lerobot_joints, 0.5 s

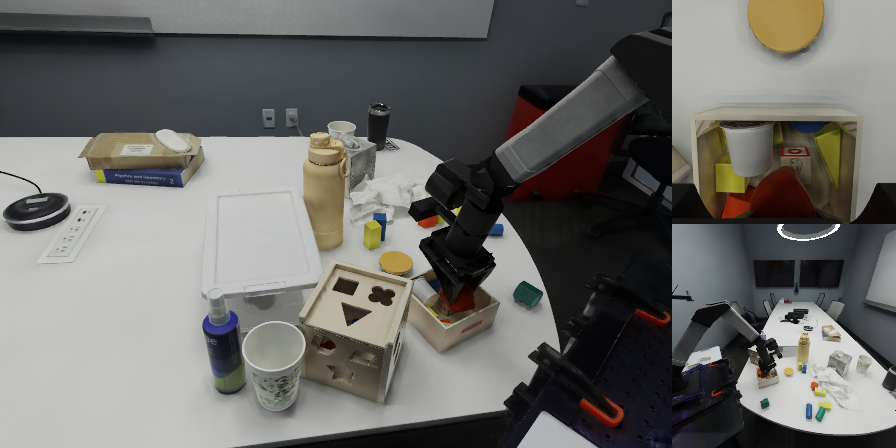R joints -7 131 75 -22 1 7, 388 -43 66, 21 -5 -98, -24 -97 -1, 41. Camera 170 517 588, 57 -60 -56, -71 -71 4
{"j1.pos": -6.7, "j2.pos": 130.7, "j3.pos": 75.3, "j4.pos": -22.2, "j5.pos": 1.0, "j6.pos": 7.0, "grip.pos": 55}

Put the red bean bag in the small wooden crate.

{"j1.pos": -6.6, "j2.pos": 133.3, "j3.pos": 75.4, "j4.pos": -21.9, "j5.pos": 1.2, "j6.pos": 7.0, "grip.pos": 81}
